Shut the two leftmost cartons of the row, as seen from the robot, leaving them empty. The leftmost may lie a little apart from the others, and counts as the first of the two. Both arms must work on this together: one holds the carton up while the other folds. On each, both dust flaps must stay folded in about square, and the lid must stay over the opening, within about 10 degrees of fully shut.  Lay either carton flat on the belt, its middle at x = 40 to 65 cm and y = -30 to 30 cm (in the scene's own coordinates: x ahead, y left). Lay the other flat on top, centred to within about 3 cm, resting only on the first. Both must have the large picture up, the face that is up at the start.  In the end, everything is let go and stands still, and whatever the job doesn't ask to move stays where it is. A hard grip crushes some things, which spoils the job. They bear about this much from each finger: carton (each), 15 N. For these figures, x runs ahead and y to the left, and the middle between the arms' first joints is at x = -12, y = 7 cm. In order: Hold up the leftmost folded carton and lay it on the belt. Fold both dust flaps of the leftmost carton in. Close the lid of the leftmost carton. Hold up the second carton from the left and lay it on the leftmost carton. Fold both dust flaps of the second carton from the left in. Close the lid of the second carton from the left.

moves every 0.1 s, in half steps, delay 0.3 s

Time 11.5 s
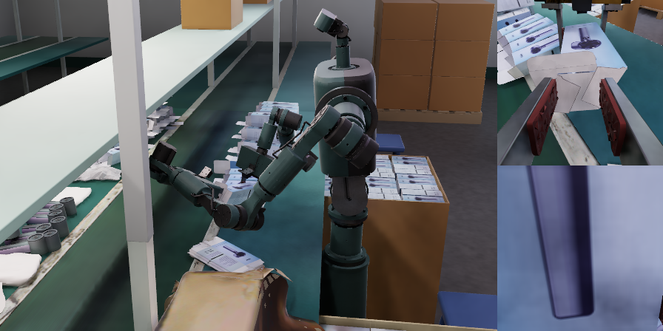C520 R498692701469594487431487571059e541670763 L475673669556545569573513433045e492652575

R384524536506534487500e441444494 L465486468508504511506
R387526546507532489500e443442496 L484492484505502505500
R390530553509532489500 L495496497
R404534562509530489500
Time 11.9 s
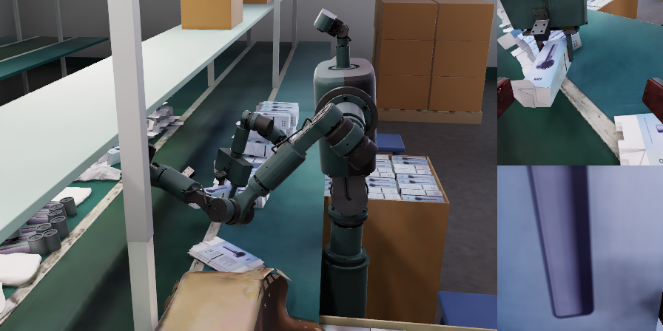C520 R475698708476597499448488585059e531662762 L464669657554545572567529432086e489647571

R414534564507526491500
R442530544503516495500
R468530529502510498500
R484532516
